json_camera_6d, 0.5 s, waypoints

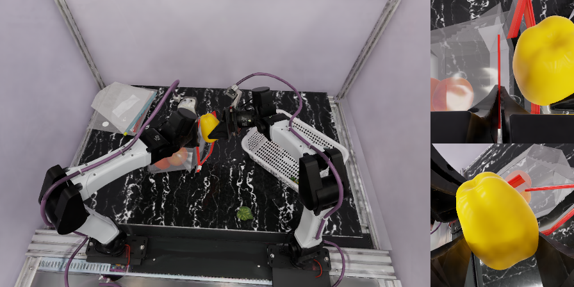R -2 -42 918, -95 4 31, 28 -31 91, 72. L -69 -28 918, 28 -32 91, 96 9 -26, 2. Camera 967, 0 -55 -83
{"right": {"position": [-0.002, -0.042, 0.918], "rotation": [-0.134, -0.951, -0.278, 0.278, -0.305, 0.911], "gripper": 0.072}, "left": {"position": [-0.069, -0.028, 0.918], "rotation": [-0.002, -0.944, -0.329, 0.961, 0.089, -0.262], "gripper": 0.002}}

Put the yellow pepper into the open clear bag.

{"right": {"position": [-0.012, -0.008, 0.970], "rotation": [-0.124, -0.934, -0.334, 0.260, -0.356, 0.898], "gripper": 0.032}, "left": {"position": [-0.068, -0.027, 0.919], "rotation": [0.006, -0.946, -0.323, 0.962, 0.093, -0.256], "gripper": 0.000}}
